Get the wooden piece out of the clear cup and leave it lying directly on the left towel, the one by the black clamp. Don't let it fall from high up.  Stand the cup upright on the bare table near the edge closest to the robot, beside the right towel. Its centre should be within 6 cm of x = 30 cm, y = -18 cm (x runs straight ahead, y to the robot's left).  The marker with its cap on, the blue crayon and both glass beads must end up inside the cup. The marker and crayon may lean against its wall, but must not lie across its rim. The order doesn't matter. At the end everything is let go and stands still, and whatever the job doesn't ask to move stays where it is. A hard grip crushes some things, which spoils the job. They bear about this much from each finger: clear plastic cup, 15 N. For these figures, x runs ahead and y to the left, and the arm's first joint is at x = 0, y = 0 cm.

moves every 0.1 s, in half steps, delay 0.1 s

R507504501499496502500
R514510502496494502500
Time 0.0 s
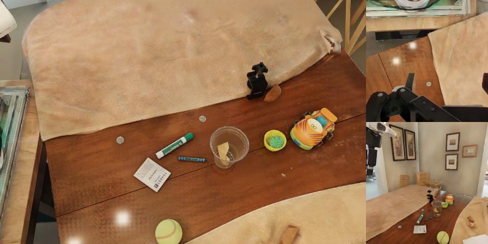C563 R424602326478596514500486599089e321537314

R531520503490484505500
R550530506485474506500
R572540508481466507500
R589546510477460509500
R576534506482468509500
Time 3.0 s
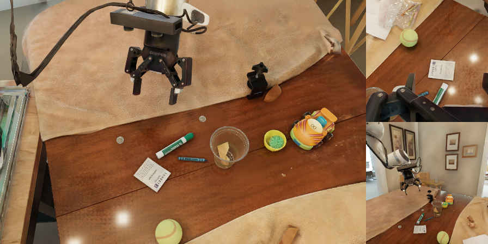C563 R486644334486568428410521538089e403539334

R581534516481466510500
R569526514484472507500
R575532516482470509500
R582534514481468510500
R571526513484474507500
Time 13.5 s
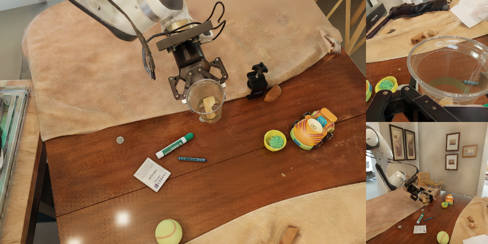C563 R518664344536534413408528473082e421561351

R474512583514524465500
R481514575513522469500
R478518581513522466500
R476520584514522465500
R479520574512520468500
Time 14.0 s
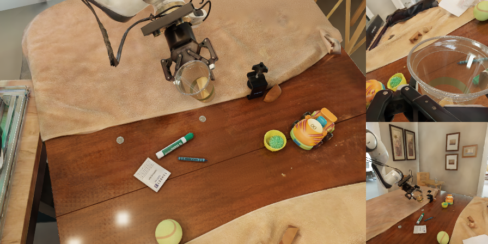C563 R511663358534534412413547485082e418563357

R475522579513518466500
R470526582513516463500
R471526575512514468500
R465532578511512465500
R461536580511510462500
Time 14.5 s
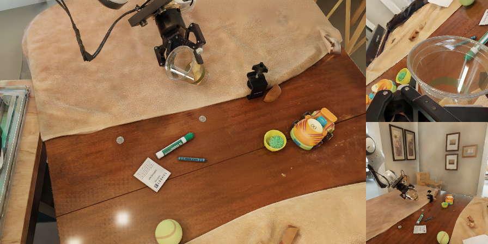C563 R505665371535534413424564494082e416566363

R466534568510508464500
R465538562511506459500
R465538557515506455500
R471540541519504450500
R478538526518502447500
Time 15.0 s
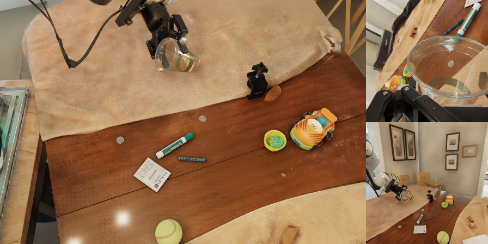C563 R496669383541532415441581502082e413569370

R484536510518498447500
R490536502521494447500
R494534500526492448500
R494528500527490450500
R493516502530486452500
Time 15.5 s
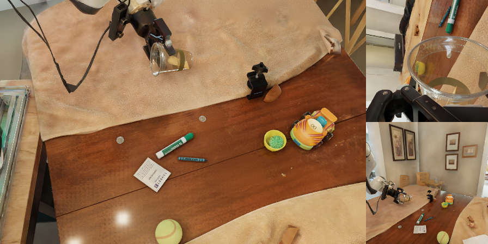C563 R492675385551527418470595512082e410570373

R490506502532484453500
R490498502532484456500
R489494501532484459500
R490494499531484463500
R493494499530482468500
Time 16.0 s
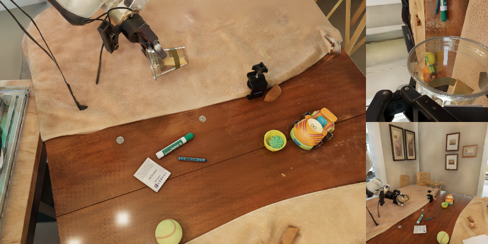C563 R489675386564523427496596527082e406565373

R493496499529484472500
R493496499526484475500
R502496504524486478500
R509494508521486481500
R524496515517490486500
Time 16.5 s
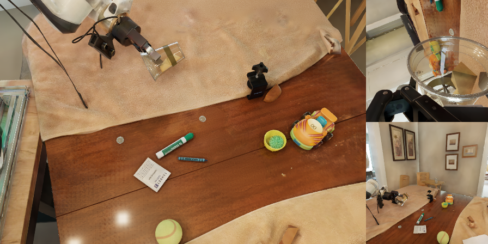C563 R487674385574520436511591541082e403561371

R533496517513492490500
R536500520511494493500
R536502520508494496500
R533504523507496498500
R533506523507496498500
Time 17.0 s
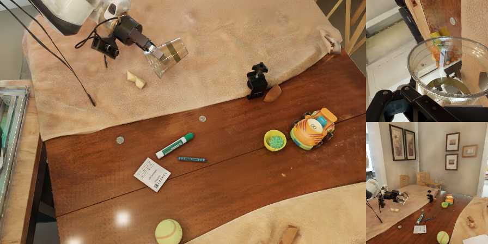C563 R490671386577519439515588545082e402559371

R533508523507496498500
R532510522506496500500
R532512522506498500500
R532514522506498500500
R527516520
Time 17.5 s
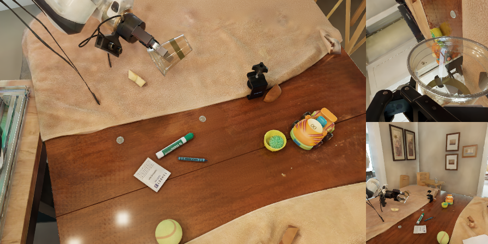C563 R493670388578518440516587547082e402559370

R524518518
R521520515
R521520515
R518518513
R512512510
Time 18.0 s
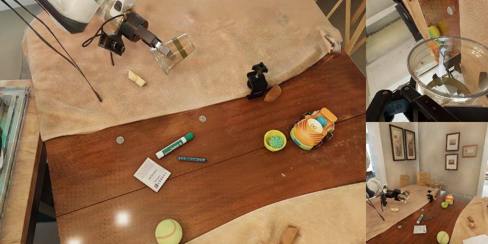C563 R495671389578520441515586549082e403560371

R504506508
R499502504
R497498503
R498496499
R498496496
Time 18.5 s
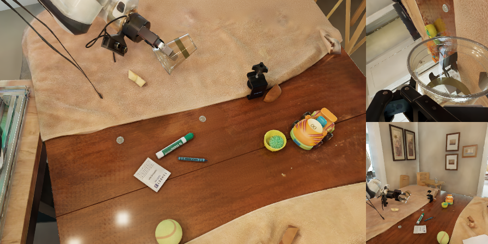C563 R497673391579520441515586549082e403562372

R498496496
R498496496
R497498497
R497498497
R497492497496502505500
R497484497495502506500
R497468495490506515500
R495454493485512521500
R490446484477516530500
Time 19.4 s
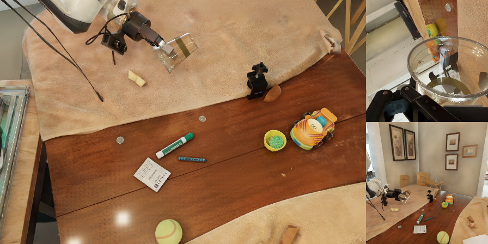C563 R497671391578520440512588545082e403561371

R486442473475518536500
R476452454471518541500
R468464439471516544500
R461476425470514545500
R455484417471512546500
